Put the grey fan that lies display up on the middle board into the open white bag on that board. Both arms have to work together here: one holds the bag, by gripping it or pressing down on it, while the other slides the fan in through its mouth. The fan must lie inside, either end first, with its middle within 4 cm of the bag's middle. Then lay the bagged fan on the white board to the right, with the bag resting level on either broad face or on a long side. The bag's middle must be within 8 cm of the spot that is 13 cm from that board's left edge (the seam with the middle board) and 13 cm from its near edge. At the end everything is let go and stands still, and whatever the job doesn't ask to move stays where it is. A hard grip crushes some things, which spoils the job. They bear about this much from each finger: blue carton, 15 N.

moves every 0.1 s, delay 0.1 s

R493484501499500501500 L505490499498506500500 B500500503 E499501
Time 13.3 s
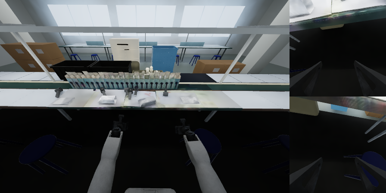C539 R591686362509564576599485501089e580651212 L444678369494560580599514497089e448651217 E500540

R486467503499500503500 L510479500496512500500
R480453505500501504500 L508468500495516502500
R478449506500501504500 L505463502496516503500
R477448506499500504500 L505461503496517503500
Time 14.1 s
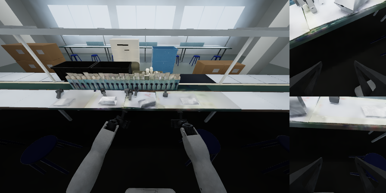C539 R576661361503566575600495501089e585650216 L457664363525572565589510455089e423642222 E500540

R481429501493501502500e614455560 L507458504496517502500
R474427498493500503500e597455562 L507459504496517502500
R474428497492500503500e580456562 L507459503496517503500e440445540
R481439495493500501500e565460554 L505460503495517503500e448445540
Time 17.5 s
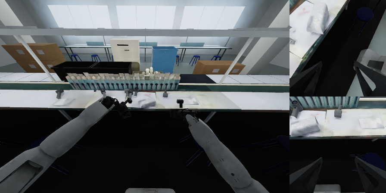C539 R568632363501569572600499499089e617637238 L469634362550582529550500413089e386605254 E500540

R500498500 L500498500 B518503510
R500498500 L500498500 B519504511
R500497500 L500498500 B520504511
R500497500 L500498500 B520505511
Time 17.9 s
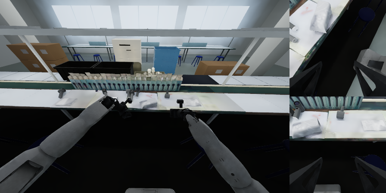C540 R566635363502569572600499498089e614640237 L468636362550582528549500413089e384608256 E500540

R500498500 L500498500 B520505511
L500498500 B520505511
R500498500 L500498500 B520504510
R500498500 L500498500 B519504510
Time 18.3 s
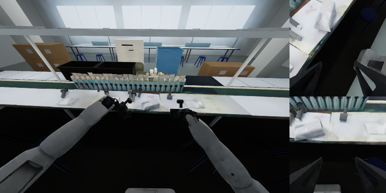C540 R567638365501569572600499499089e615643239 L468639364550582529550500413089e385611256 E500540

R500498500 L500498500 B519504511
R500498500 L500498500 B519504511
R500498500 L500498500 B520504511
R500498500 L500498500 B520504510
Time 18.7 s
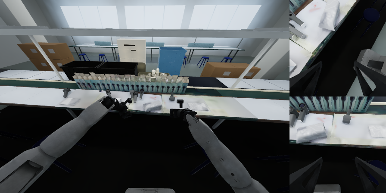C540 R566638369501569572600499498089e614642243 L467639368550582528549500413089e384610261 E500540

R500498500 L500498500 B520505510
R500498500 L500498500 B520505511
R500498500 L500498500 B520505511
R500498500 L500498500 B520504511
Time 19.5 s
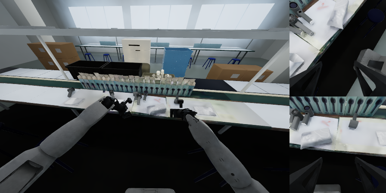C541 R569641364502569572600499498089e617646238 L471642364550582528549500413089e387614257 E500540

L500498500 B519505511
R500498500 L500498500 B520505511
R500498500 L500498500 B520504511
R500498500 L500498500 B520504511
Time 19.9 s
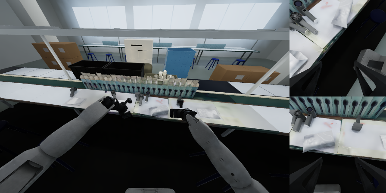C539 R566637365501570572600499499089e615642239 L467639363550582529550500413089e384610256 E500540

R500497500 L500498500 B520504511
R500498500 L500498500 B520504511
R500498500 L500498500 B520504510
R500498500 L500498500 B520504510
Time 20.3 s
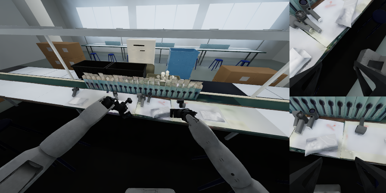C540 R567638364501570572600499499089e616642238 L468639362550582529550500413089e386610255 E500540

R500498500 L500498500 B520504511
R500498500 L500498500 B520504511
R500498500 L500498500 B520505511
R500498499 L500498500 B520505511
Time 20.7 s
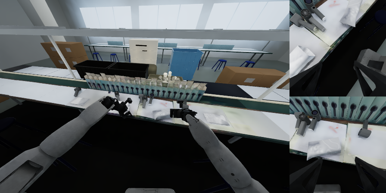C540 R569638363501570572600499499089e617643238 L470639362550582529550500413089e387611255 E500540

R500498500 L500498500 B520505510
R500497500 L500498500 B520504510
R500497500 L500498500 B520504510
R500498500 L500498500 B519504511
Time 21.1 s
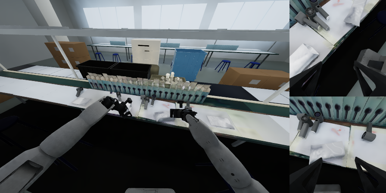C541 R568638364501570572600499499089e616642239 L469639363550582528549500413089e386610256 E500540

R500497500 L500498500 B519504511
R499498500 L500498500 B520504511
R500498500 L500498500 B520504511
R500498500 L500498500 B520504511
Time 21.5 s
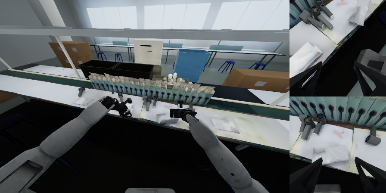C540 R565637365501570572600499499089e615641240 L466638363550582529550500413089e384609256 E500540

R500498500 L500498500 B520504511
R500498500 L500498500 B515503507
R500498500 L500498500 B510503504
R500498500 L500498500 B506502502
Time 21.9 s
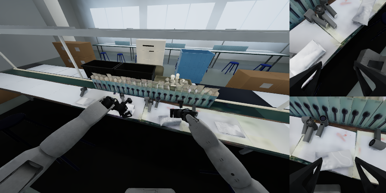C540 R569637361502570572600499498089e617642236 L470638361550582528549500413089e387610254 E500540

R500498500 L501498500
R500498500 L501497500
R500498500 L500498500
R500498499 L500498500
R489502509500502500493 L500498500
R479505520499504500493 L500498500
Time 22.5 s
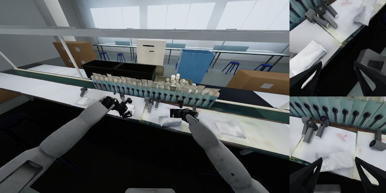C540 R569637362502569572600499498088e615642236 L470638361550582528549500413089e387609254 E500540

R472507521498505501500 L500498500
R470501522499505502491 L500496500
R472501523499505501491 L500498500
R472506525498506501495
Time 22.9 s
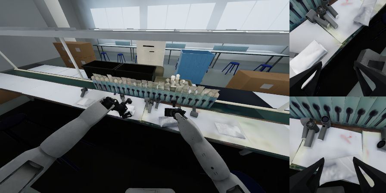C540 R560644369507570571600499491076e600646239 L470639360550582529549500413089e387609253 E500540

R481500516499504501500
R478499516500503502490
R479503521500505500490
R476507526499506500495e450495518
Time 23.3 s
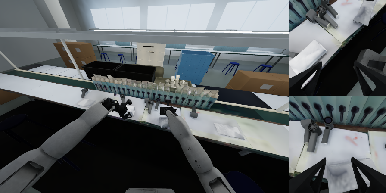C540 R551649377509572569599500488069e585648246 L469642362550582529550500413089e387610254 E500540

R476501516499503502500
R476501516499503502491
R479503521500505500491
R477507526499507500495
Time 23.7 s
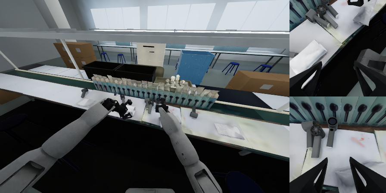C540 R542653385514573567598499480057e568647251 L468642362550582528549500413089e386610254 E500540

R480500516500503501500 L500498500
R478502516500503501492 L500498500
R485506520500504500492 L500498499
R486512520498504500500 L500498500
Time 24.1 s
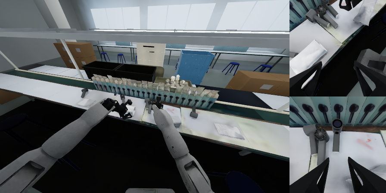C540 R534656393518573566597500474049e557643257 L468642362550582529549500413089e386610254 E500540

R490502512 L500498500
R495501509 L500497500
R499507507501501500500e493495502 L500497500
R501512506e494496502 L500497500
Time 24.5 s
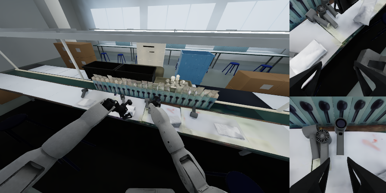C540 R530659398519573565596500472047e554640262 L468643362550582529549500413089e386610254 E500540

R501511504 L500497500
R499507504 L500497500
R499503503 L500497500
R500502503 L500497500
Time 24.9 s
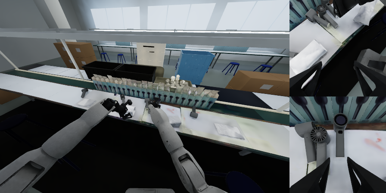C540 R531665400520574564596499471047e553640263 L468643362550582529549500413089e386610254 E500540

R501501503 L500498500
R502503503 L500498500
R502504503 L500497500
R502501502 L500497500
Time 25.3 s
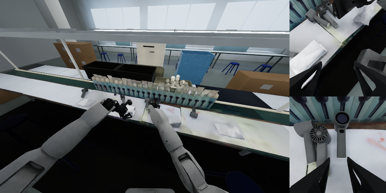C540 R530667400519574564596500471047e553640263 L468643362550582529549500413089e386610254 E500540

R502498501 L500498500
R502496501
R501496501 L500498500
R501496501 L500498500
R501496501 L500498500
R501497501 L500498500
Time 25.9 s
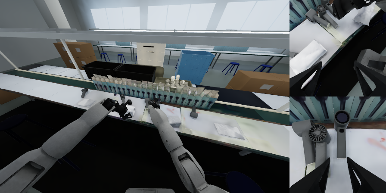C540 R530667401520574564596500471047e553639263 L468643362550582529549500413089e386610254 E500540

R501498501 L500498500
R501498500 L500498500
R500498500 L500498500
L500498500
R500498500 L500498500
R500498500 L500497500
L500498500
R500498500 L500498500
R500498500 L500498500
R500498500 L500498500
R504502502 L500498500
R509506505 L500498500
R509509505 L500497500
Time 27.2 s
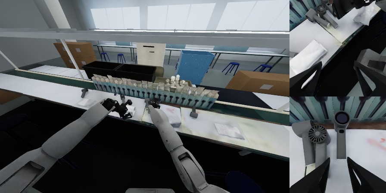C540 R531668401519574565596500471047e553639264 L468643362550582529549500413089e386610254 E500540

R507510504 L500497500
R502509503 L500498500
R500508502
R500504502 L500498500
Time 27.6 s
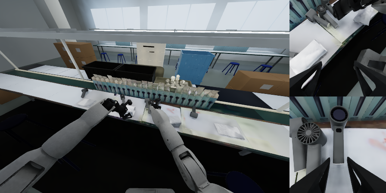C540 R534673403520574564596500471047e555639265 L468643362550582529549500413089e386610254 E500540

R500503502 L500498500
R500503502 L500498500
R500503502 L500498500
R500504501 L500498500
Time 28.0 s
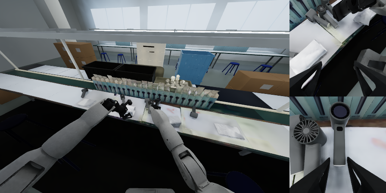C540 R533675403520574564596500471047e555639265 L468643362550582529549500413089e386610254 E500540

R500504501 L500498500
R501502501500501500460 L500498500
R500499501500501500460 L500498500
R499497501500500500468 L500498500
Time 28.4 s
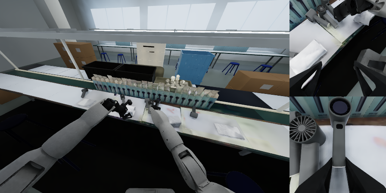C540 R534677404520574564596499470033e555639265 L468643362550582529549500413089e386610254 E500540

R500498500500500500468 L500498500
R500497500500500500468 L500497500
R500498500 L500498500
R500498500 L500498500
R500498500 L500498500
R500498500 L500497500
R500498500 L500497500
R500498500 L500498500
R500497500
R500497500 L500498500
R500498500 L500498500
R500498500 L500498500
R500498500 L500498500
R500498500 L500498500
R500497500 L500497500
R500485500 L500498500
R500474500 L500498500
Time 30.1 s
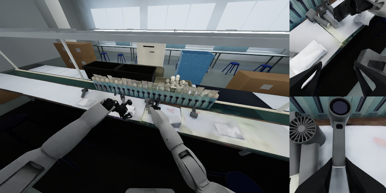C540 R534677404521574564596499471033e556639266 L468643362550582529549500413089e386610254 E500540

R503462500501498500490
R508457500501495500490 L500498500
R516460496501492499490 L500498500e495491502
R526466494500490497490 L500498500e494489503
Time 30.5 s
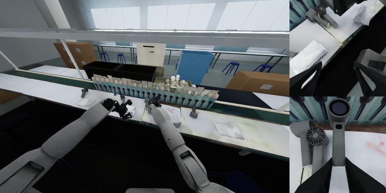C540 R534665402517575564597498477033e558639265 L468643361550582528549500413089e386610254 E500540

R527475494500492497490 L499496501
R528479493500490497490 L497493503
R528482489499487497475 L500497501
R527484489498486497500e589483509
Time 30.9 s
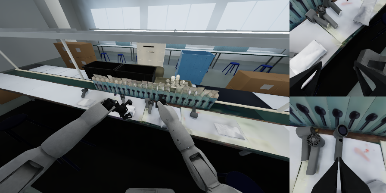C540 R542655400511574566599495488002e570640265 L468642362550582528549500413089e385609254 E500540

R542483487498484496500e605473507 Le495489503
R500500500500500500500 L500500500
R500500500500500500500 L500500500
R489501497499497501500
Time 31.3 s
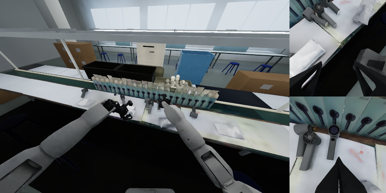C540 R548653400509574567600493494000e585638267 L469644361550582527549499413089e384607255 E500540

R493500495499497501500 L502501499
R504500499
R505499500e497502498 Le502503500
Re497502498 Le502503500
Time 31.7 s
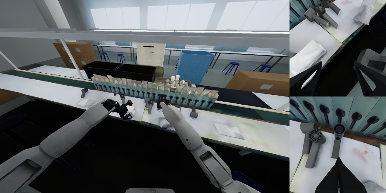C540 R544654399506575566600495497000e584638267 L468644361550582528549500413089e383607254 E500540

L502501498
R497499498 L502500498
R499499499 L501498499
L500498500
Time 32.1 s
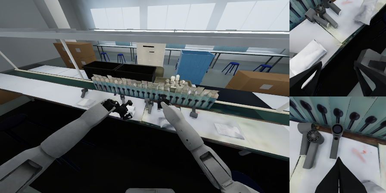C540 R545654399507575566600494496000e584638266 L468644362550582529549501413089e384608254 E500540

R500498500
R500498500
R500497500 L500498500
R500498500 L500498500
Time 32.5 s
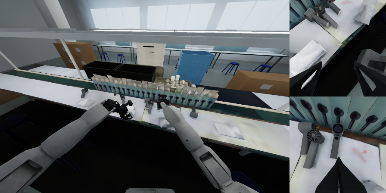C540 R545654398507575566600494497000e583638266 L469644361550582529549500413089e384608254 E500540

L500497500
R497503499500504501526 L500498500
R494508498501507502526 L500498500
R489514496501509504540 L500498500
R489516495500509504533 L500498500
R493511497500506502521 L500497500
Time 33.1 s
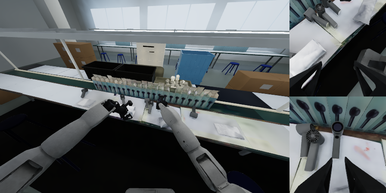C540 R543658398510574566599498487041e578640264 L469644361550582528549500413089e384608254 E500540

R497507500500503501517 L500497500
R500506502500502500511 L499498501
R502506503500503500506 L499498501
R501505502 L500498500
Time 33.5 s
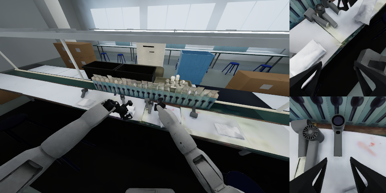C540 R541663397512575565598499482063e574641262 L469644361550582529549500413089e384608254 E500540

R499502502 L500498500
R501501502 L500498500
R502503503e494499499 L500498500
R502502503e493499498 L500497500
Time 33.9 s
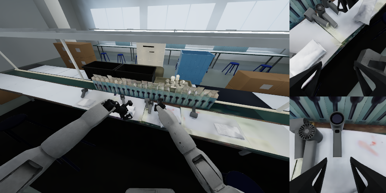C540 R541665397513575565598499481063e573641262 L469644361550582529549500413089e384608254 E500540

L500497500
L500498500
L500498500
L500498500
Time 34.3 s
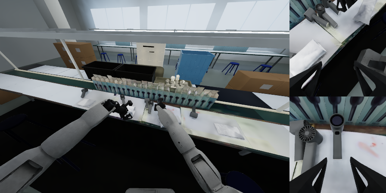C540 R541665399513574566598500481063e572641263 L469644361550582529549500413089e384608254 E500540

L500498500
L500498500
L500498500
L500498500
L500497500
L500498500
L500498500
L500498500
L500498500
R499504503 L500498500
R499511505 L500498500
R500513506 L500497500
R499511505 L500498500
R500508505 L500498500
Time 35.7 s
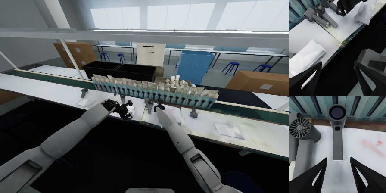C540 R541672399513575565598499481063e572641263 L469644361550582529549500413089e384608254 E500540

R500505505e494498501 L500498500
R500502503e493498499 L500498500
R499502502 L500498500
R497502502 L500498500
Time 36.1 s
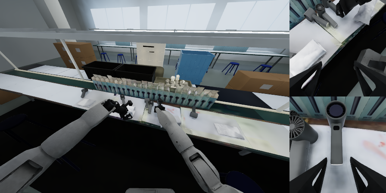C540 R542675401514575565598499481063e571641263 L469644361550582529549500413089e384608254 E500540

R500503502 L500498500
R500504503 L500498500
R499504503 L500497500
R499501502501501500460 L500497500
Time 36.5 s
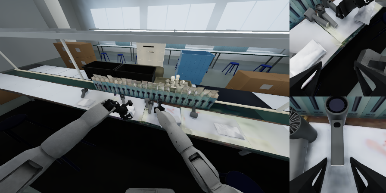C540 R542678401513575565598499481063e570641263 L469644361550582529549500413089e384608254 E500540

R500497501501501500460
R500498500500500500460 L500498500
R500497501500500500468
R500496501500500500468 L500498500
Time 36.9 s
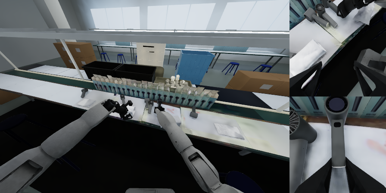C540 R542678401513574565598500480033e570641264 L469644361550582529549500413089e384608254 E500540

R499496501500500500468 L500498500
R499497500 L500498500
R500498500 L500498500
R500498500 L500498500
R500498500 L500498500
R500498500 L500498500
R500498500 L500498500
R500497500 L500498500
R500498500 L500498500
R500497500 L500498500
R500498500 L500498500
R500498500 L500498500
R500497500 L500498500
R500498500 L500498500
R500485500 L500498500
R500473500 L500498500
R502463500501498501490 L500498500
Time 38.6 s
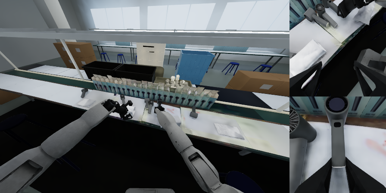C540 R542677400514576564598498481033e570641264 L469644361550582529549500413089e384608254 E500540

R508456501502496501490 L500497500
R508467501502496501490 L500497500e495489503
R518473498502495500490 L500498500e494488503
R523472494500491501490 L498495501
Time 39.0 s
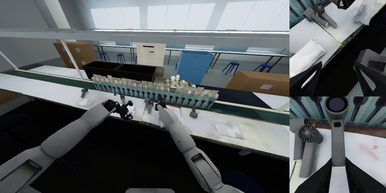C540 R543665399509576565599499487033e574641263 L470646360550582527549499413089e384607254 E500540

R524469494501491501490 L497493503
R532470495502490500490
R533473492501487500490e585473507
R532475491500485500490e593464509 Le495488503
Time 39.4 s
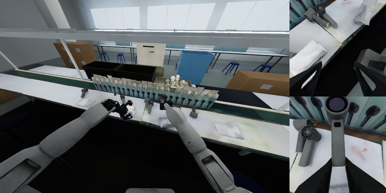C540 R550658396500577564600500499033e587639262 L469644361550582528549500413089e383606255 E500540

R543474489500483499490e602454506 L501498500e494487504
R552474487500480499490e609444502 L497494502
R549477488500482499490e599444501 L498494503
R554481484499479499490e603434497
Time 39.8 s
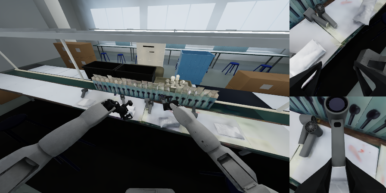C540 R555655393491577563599500514033e608632264 L469644361550582528549500413089e382604256 E500540

R560483481499476499490e605425493 L502502498
R555484482499478499490e592428493 Le495488503
R559485480499477499490e588424491 L515498500500502499500e501491510
R563485480499477499490e583422489 L527494502501505499500
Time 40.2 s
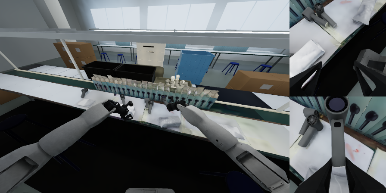C540 R563654390481578559595500531033e627620264 L470646360550582527549499413089e382603257 E500540

R563484481499478498490e573424488 L533495502501505498500
R564484481499478498490e565428485 L541498499500506497500
R563484481499479498490e557434483 L541502498500506498500
R561484481500481498490e548441482 L541502499500506498500
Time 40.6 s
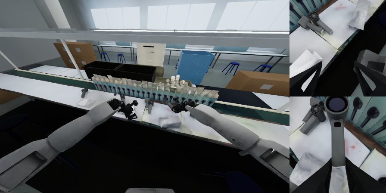C540 R573654384469579552587501550033e644605261 L482644361553581525543500410089e386604262 E500540

R549485488501487498490e534455486 L529498500500504498500e510496516
R545486489501489498490e526465485 L528497500500504499500e509494517
R538487490502490499490 L530497501501505499500
R532490488502489500490 L536497503501505499500
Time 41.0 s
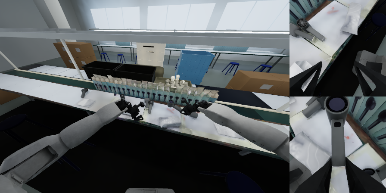C540 R591653377462581544575500566033e656590256 L494645360556580521536499407089e391605268 E500540

R520494491501493500490 L532498499500504498500
R523495491500493499490 L532499497500505498500
R526495487501490500490 L534501498500505499500e515496518
R530493484501489500490 L537501500500505499500e518495521
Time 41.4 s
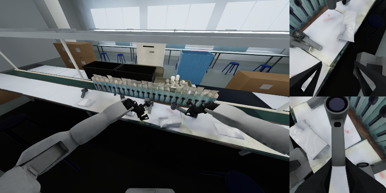C540 R600654372456582538565500576033e661585253 L507645361559578518531499405089e399607274 E500540

R527493491501494499490 L529495501501504498500
R527493491501494499490 L530494501501504498500
R526494486501490500490 L534499499500505499500
R529496482500488500490 L538501499500506499500
